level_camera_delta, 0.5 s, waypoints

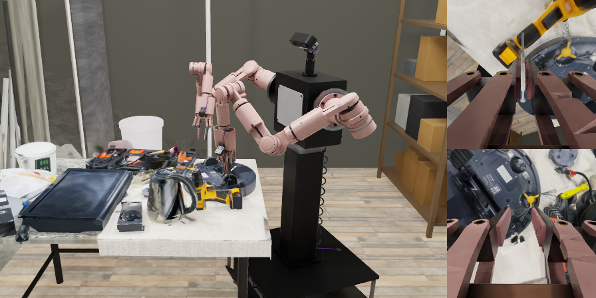R -102 641 1922, -10 91 -41, -97 0 24, 30. L 15 679 1603, 7 99 13, -82 -2 58, 5. Camera 838, 0 34 94, 100 0 0

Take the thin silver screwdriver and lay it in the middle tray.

R574481387506506499501 L503486554504469495496
